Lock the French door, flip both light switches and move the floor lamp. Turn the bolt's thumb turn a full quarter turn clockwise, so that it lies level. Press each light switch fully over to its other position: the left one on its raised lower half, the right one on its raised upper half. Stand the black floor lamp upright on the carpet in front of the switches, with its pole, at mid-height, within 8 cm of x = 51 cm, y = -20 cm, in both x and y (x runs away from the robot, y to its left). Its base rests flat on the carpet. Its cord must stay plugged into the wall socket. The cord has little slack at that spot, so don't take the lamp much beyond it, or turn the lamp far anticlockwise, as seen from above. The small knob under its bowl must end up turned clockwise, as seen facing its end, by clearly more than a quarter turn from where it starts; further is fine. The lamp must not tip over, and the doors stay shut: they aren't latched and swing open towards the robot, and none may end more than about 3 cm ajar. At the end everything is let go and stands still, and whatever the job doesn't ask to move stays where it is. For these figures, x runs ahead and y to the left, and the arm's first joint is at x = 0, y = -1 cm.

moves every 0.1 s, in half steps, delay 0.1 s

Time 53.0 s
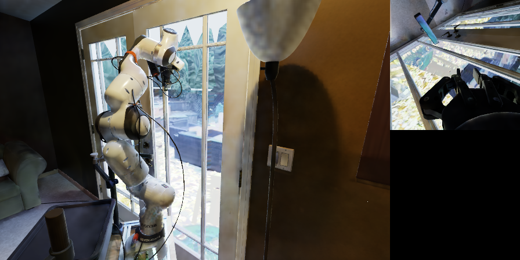C515 R450516551481577560462438568033e431542425

R396572634484466477500
R392580627486466480500
R391590618486466485500
R389598610487468487500
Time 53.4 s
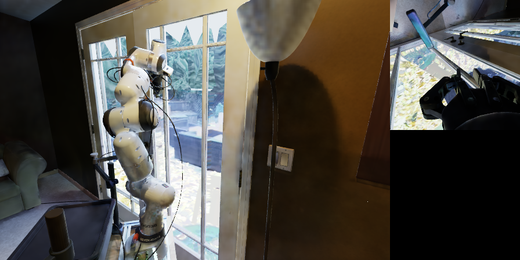C515 R432529570481585550445449566033e435539437

R387604607488468488500
R386608605489468490500
R385612603489468490500
R385614603490470492500
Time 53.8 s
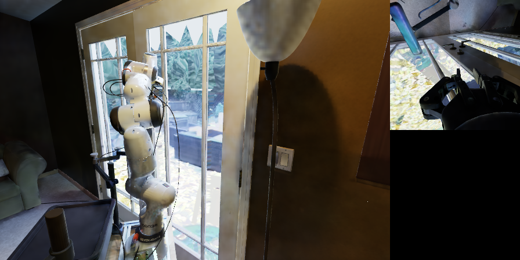C515 R414547585480589541431458559033e439539449

R390620605493476488500
R394624607495480484500
R402634605499488479500
R408642603504492475500
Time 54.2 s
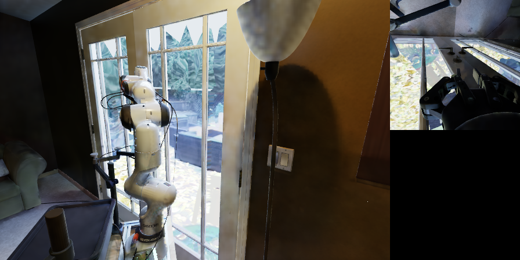C515 R398567598484592536420467550033e443542464

R419652599508498467500
R427660597514504461500
R437666593518508457500
R445672591523512452500
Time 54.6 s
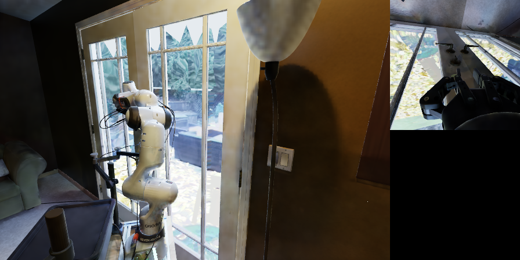C515 R386590611501592540414480547033e442548480

R452676587524514451500
R454676588528516449500
R470620567521512464500
R484564547514508480500
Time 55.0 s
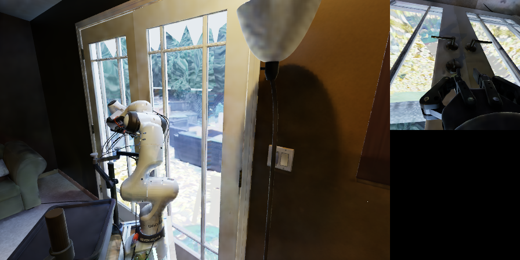C515 R377617621526583549414497550033e434558492

R502512531507506491500
R516478523504506495500
R518474515504506495500
R514484508501506495500
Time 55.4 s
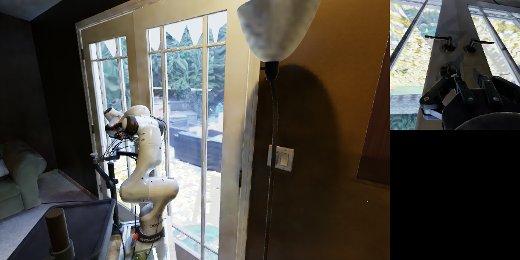C515 R375623626530580552414498552033e430563497

R511496503499504494500
R506502499
R502506499
R501506502
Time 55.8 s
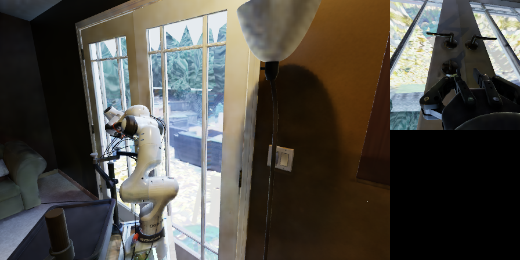C515 R377621626532579552416500554033e429563497

R501506502
hold
hold
hold
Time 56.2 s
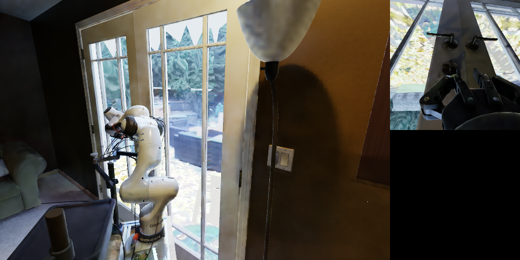C515 R377622626533579551416500554033e429563497

hold
hold
hold
hold
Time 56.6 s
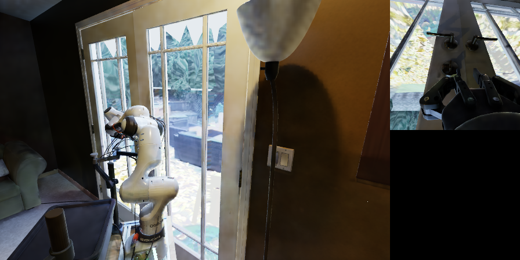C515 R377622626533579551415501553032e429564497

R519512524502498499468
R540526548502498499468
R547540560503498501472
R545552568504498502481
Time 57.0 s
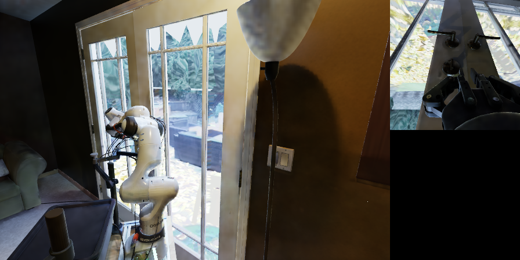C515 R380623628534579551416502554015e429565498

R534552561503498505490
R523546551503496505500
R515532537503496505500
R515518529502496503500
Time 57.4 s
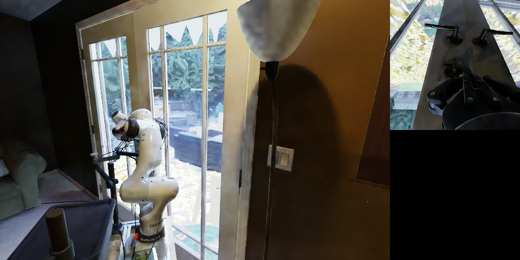C515 R387631636535579551416502554000e431569502

R516508516504496502500
R517502506505496504500
R522500501505496504500
R527502495
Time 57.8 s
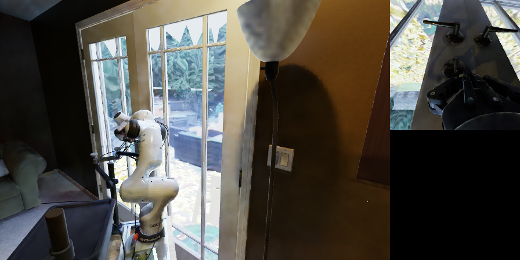C515 R389633638535579551416502554000e432570504

R531500486
R533498481
R530494475
R530494473
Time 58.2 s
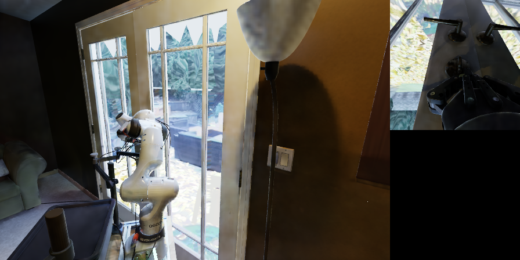C515 R392633639533579552416501553000e434569503

R534496471
R534496471
R532496472
R530498473
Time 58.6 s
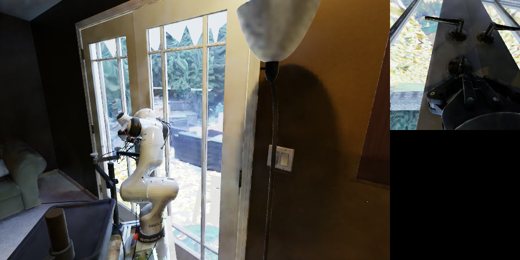C515 R393633638532578553415500552000e435567502

R528500476
R524502479
R523502480
R523504480
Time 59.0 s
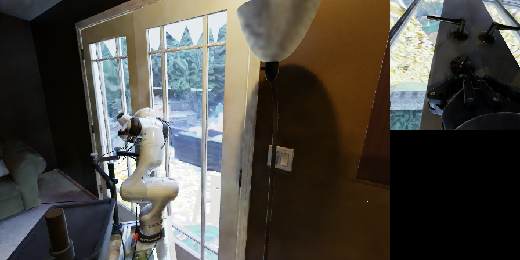C515 R394632637533578553414501552000e436565501

R521504481
R518508483
R513512487
R508516490
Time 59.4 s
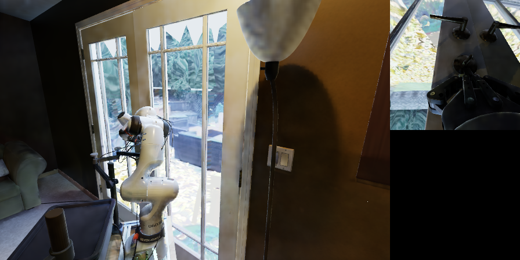C515 R396631636532578554415500552000e437563499

R503518493
R501518497
R497518499
R496516500
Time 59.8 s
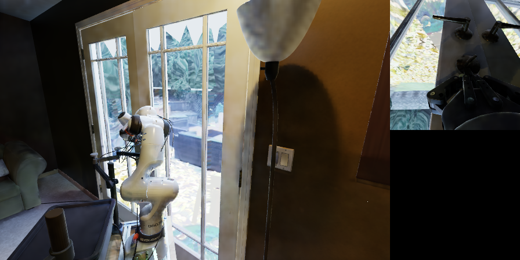C515 R397631635533578553415500553000e438562498

R494516501
R494514501
R497520499
R499526498
R499532498
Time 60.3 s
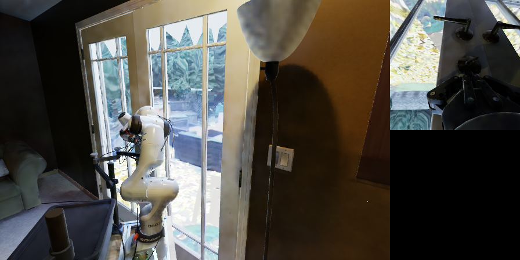C515 R398631634533578553415500553000e438562498

R496536500
R493536504
R491536505
R491540505
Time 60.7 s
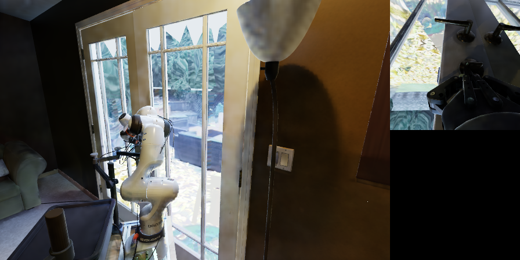C515 R399633634533578552416500554000e438562498

R491544505
R491544505
R491544505
R489520502
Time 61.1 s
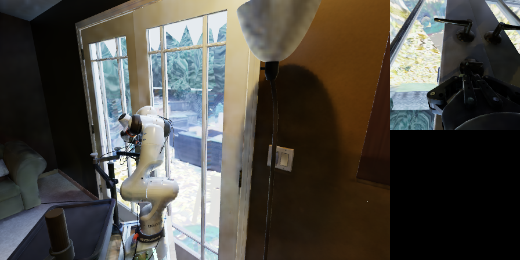C515 R399633634533578553416499554000e438561497

R485496498
R480474491
R477454485
R455434466
R433420449
R435434453496496498500
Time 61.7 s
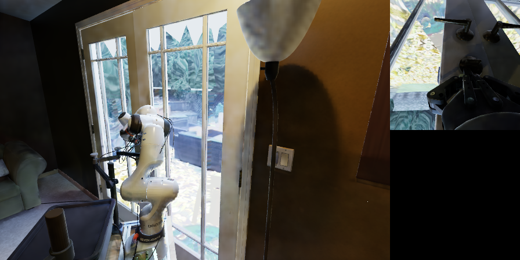C515 R398630632533578553416498554000e438560496

R448454463495496496500
R466476478495496496500
R478488490496496498500
R481492495496496498500
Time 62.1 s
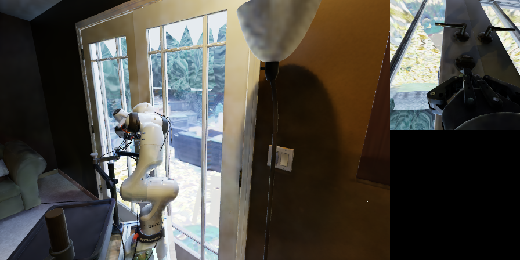C515 R393624628533578553416499554000e437558493

R481492495496496498500
R482490497
R483490499
R487490501
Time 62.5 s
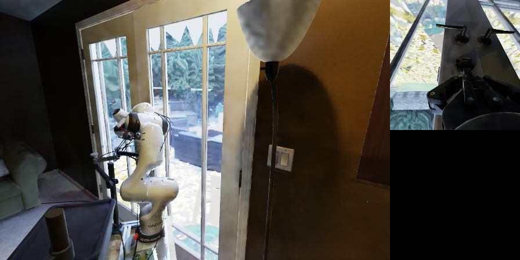C515 R392624627533578552415500553000e436558493

R493492504
R499498505
R501502506
R503504505
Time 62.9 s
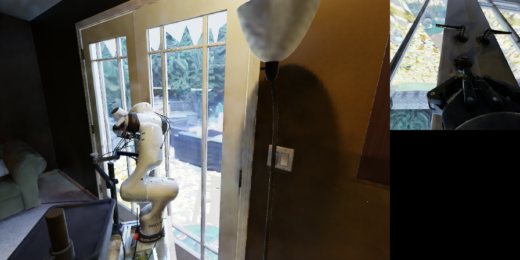C515 R390622627533578552415501553000e435558493

R500506504
R500506504
R500506504
R499504503
hold
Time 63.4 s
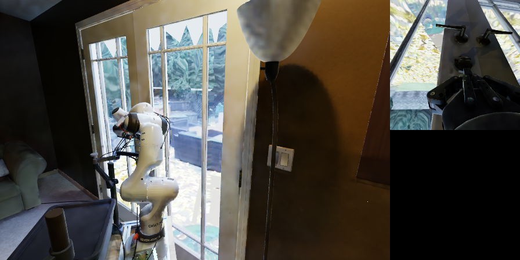C515 R391622627533579552415501553000e436558493

hold
hold
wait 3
R485478490501500502540
R470456481501500502540
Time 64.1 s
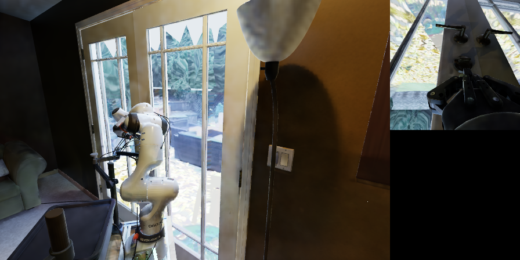C515 R390623627533579552415501553002e435558493

R457438470501500502540
R452426459500500500540
R454420453499500498540
R457420451499502498540
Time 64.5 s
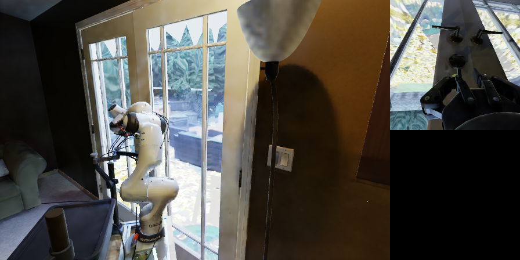C515 R384615625531579553415498552033e434558492

R476442463498502497540
R492466475498502497540
R502486485498502497531
R510496489496502498522
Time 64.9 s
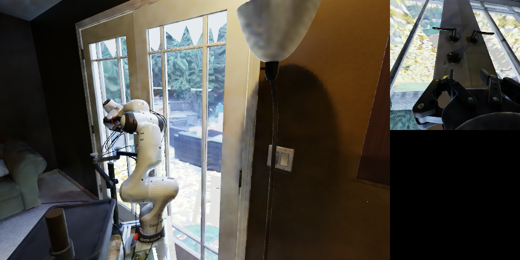C515 R378607621531578554415498552067e431556490

R508498490497502499514
R508498490497502499506
R508496493
R506496494
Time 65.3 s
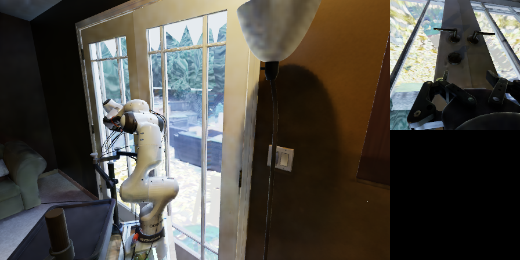C515 R379607620532579552415499553085e431556490

R504496495
R502496496
R502498496
hold
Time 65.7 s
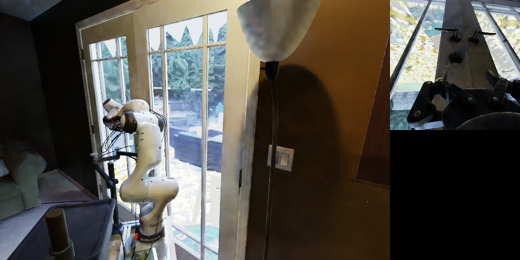C515 R379607620532579552415499553085e431556490

hold
hold
hold
hold
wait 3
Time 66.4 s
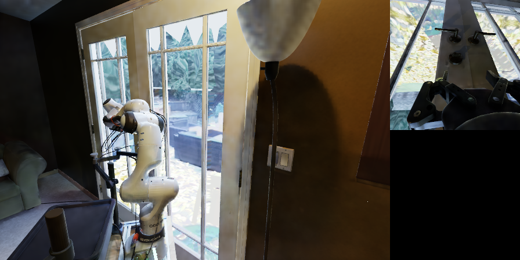C515 R380607620532579552415500553085e432556489

hold
hold
hold
hold
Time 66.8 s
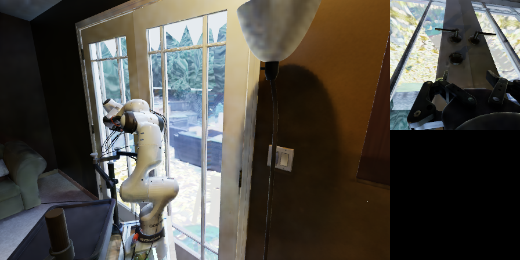C515 R380607619533579552415500553085e432556489

hold
hold
hold
hold
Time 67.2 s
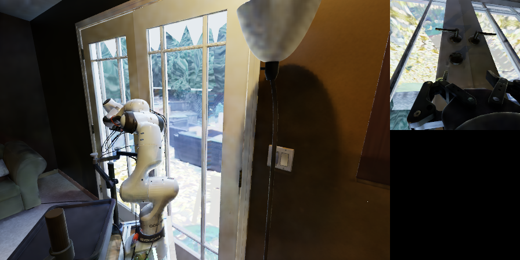C515 R380607619533579552415500553085e432556489

hold
hold
hold
hold
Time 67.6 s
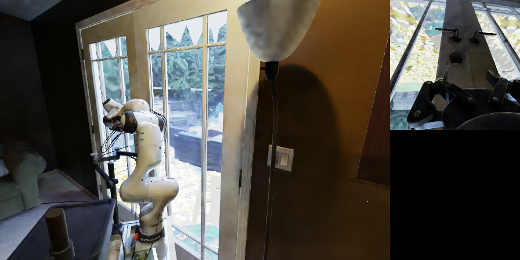C515 R380607619533579552415500553085e432556489

hold
hold
hold
hold
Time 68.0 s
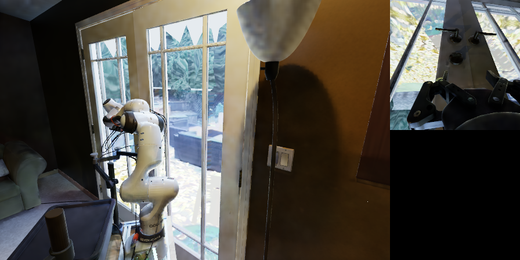C515 R380607619533579552415500553085e432556489

done
